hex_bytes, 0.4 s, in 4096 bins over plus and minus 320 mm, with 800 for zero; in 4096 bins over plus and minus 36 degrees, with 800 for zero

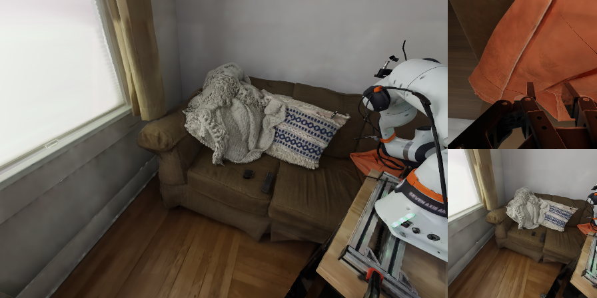R 1131 638 617, 52 81 -27, 34 10 94, 35. Camera 795, 4 60 80, 100 -6 0

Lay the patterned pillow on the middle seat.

85C7A35BC9287C588C033
